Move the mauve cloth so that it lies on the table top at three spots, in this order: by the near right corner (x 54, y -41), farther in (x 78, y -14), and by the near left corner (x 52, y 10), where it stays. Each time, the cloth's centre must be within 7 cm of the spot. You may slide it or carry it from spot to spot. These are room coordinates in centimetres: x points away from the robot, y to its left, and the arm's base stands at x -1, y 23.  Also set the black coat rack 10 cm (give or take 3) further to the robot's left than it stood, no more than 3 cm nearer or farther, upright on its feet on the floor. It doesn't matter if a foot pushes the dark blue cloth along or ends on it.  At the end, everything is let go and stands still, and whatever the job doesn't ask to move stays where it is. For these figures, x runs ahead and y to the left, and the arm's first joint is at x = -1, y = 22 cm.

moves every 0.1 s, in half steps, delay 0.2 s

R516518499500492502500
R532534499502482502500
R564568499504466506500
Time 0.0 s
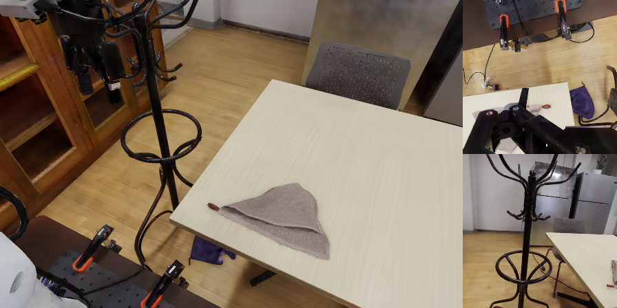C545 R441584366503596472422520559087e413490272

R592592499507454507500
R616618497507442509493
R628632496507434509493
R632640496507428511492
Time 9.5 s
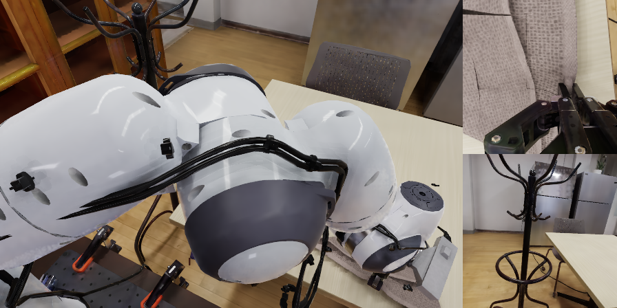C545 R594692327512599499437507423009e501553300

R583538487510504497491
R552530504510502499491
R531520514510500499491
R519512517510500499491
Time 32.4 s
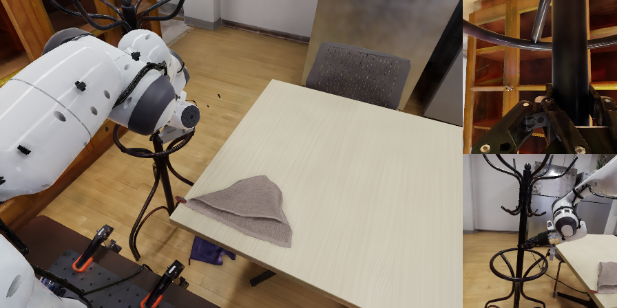C545 R419676491443543570422500437037e450570362

R453490568508506503490
R463498565508508503490
R471504563508508503490
R480510554506508504490
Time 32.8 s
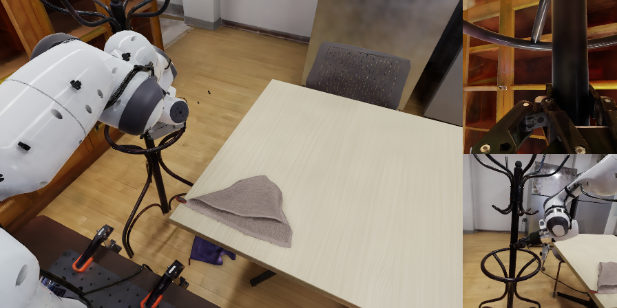C545 R410676495442543570423500436037e444572364

R488514545506508502490
R497510540506508502490
R503510534506506502490
R505506532506506502490
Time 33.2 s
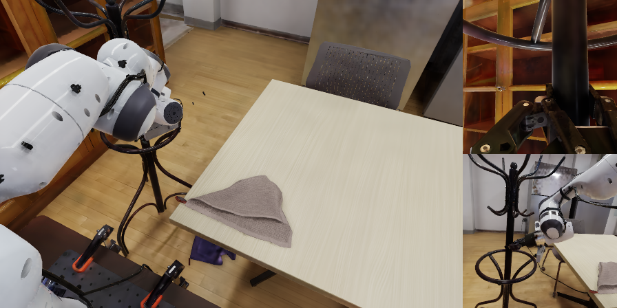C545 R405678497442542570422499437037e440577365

R504506530506506502490
R502508526504506500490
R502512522504506500490e474534500
R502516520504506500490
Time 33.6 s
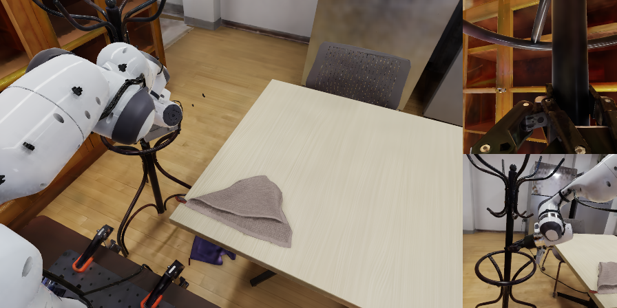C545 R405680497443542570422499437037e439579365

R502514520504506500490
R504512520504504500490
R508512519504504502490
R512510519504506502490
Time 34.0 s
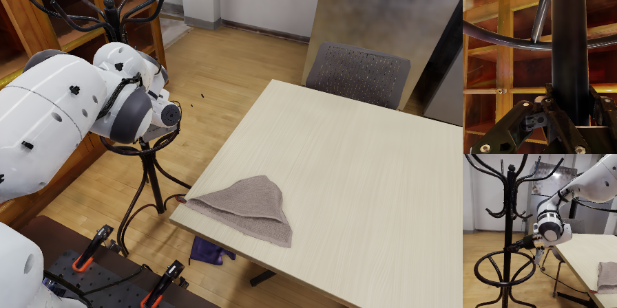C545 R404680497443543570422499437037e437579365

R514510519504506502490
R514510519504506502490
R512510519504504502490
R514510519504504500490
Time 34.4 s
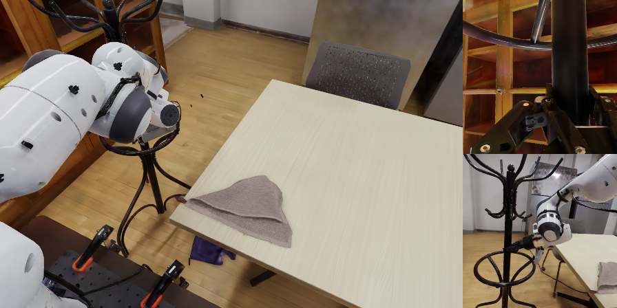C545 R403681497443543570422499438037e437579365

R517508517
R523506514502504498490
R525506508
R520506502
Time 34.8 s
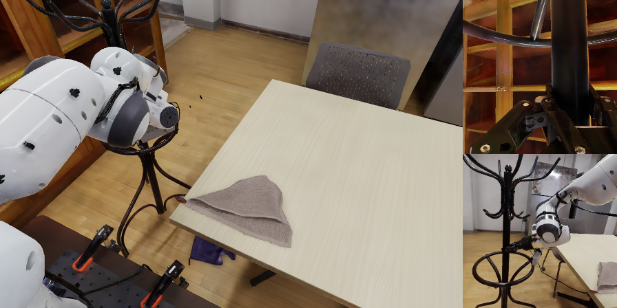C545 R402681499443541571421498438037e435582365

R516508499
R512510495502500494490
R509510493500500494490
R507512491
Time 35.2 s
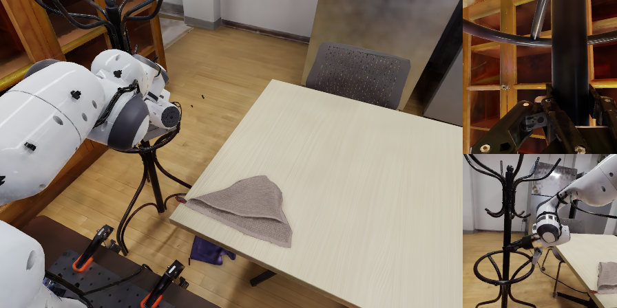C545 R404680500444540572420498439037e435583365

R507512491
R507512491
R507512491
R507512491
R507512491
R507512491
R507512491
R507512491500500494528
R507512491500500494528
R507512491500500494528
R503516488498500496520
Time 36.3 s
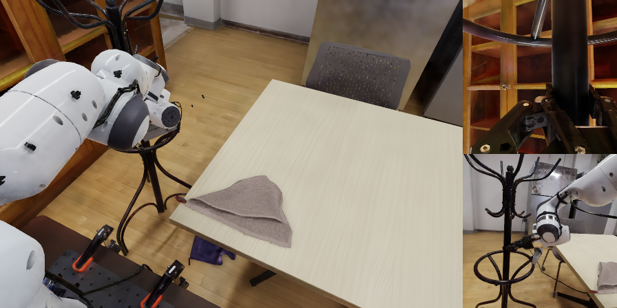C545 R404680501444539573421499439041e435583365

R497518486496500498510
R493518485
R489518485
R489518485
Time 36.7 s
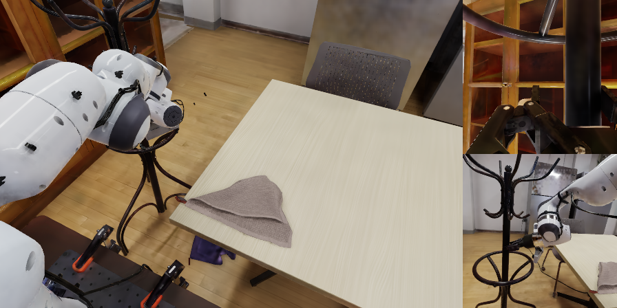C545 R406679501444539573420501439066e436583364

R487514487
R485508491
R486502495
R490498499
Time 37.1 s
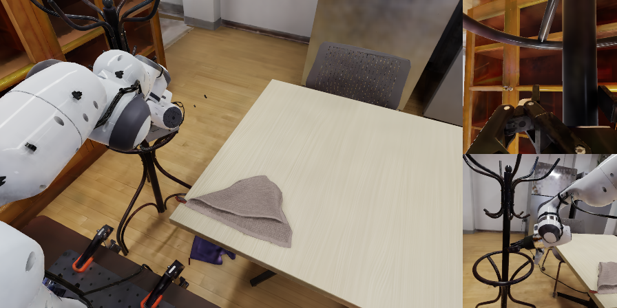C545 R406682500445541573420500440065e436583364

R503490486
R516484473
R540474447500500500511
R560464425500500500511
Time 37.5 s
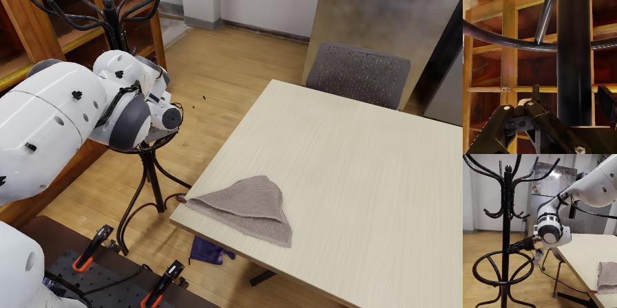C545 R405682499445541572421500439065e437582364

R562458419500500500512
R554456419
R529464437
R507472457498494502500
